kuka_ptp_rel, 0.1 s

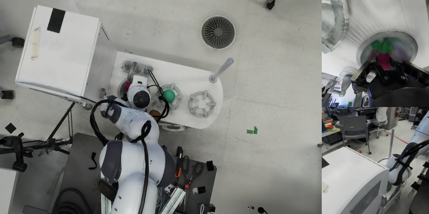R joints 1 89 15 -84 8 183 -59, 583 186 -18, 18 27 -95, -78 63 3, 43. Camera 434 -4 1351, 8 2 -100, 28 -96 0

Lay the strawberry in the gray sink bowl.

PTP_REL {A1 -0.02, A2 0.02, A3 0.03, A4 -0.06, A5 0.01, A6 0.16, A7 -0.01}
GRIP(5.8)
